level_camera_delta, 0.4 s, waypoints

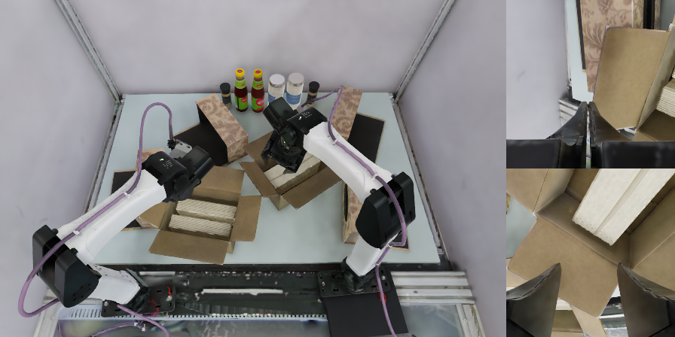R 63 767 460, -7 94 33, 88 21 -42, 54. L -281 735 364, -56 66 50, 76 65 -1, 0. Camera 951, -1 86 50, 100 1 0

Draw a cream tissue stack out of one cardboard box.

R534507504490558472501 L500500500
